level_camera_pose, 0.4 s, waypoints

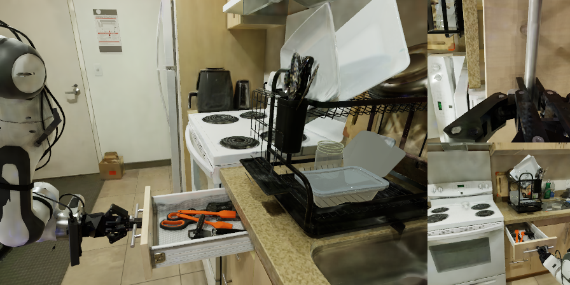R -248 498 630, 97 15 21, -14 99 -3, 13. Camera 411, 0 34 94, 100 1 0
R438625408597515521486599497013

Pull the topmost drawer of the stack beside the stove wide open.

R434624406596517522483599497000
